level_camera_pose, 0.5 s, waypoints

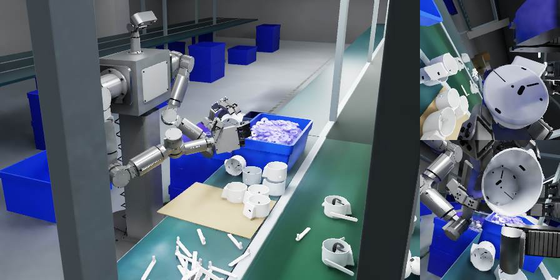R 82 600 1808, -8 -5 100, -92 -37 -9, 77, tips -59 -50 146, -85 -143 146, -57 -156 143, -6 -90 64. L 87 599 1852, 44 45 -77, 41 -87 -28, 85, tips -58 68 138, -84 175 130, -52 181 130, -11 105 33. Camera 887, 0 34 94, 100 0 0
R521650702492495600408463491077t500500500i500500500m500500500r500500500 L522650713544545423541413472085t500500500i500500500m500500500r500500500

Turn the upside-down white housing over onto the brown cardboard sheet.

R520650702491495600408462490022t500499500i502503499m503506499 L522650713545546423541413472032t501499500i501499500
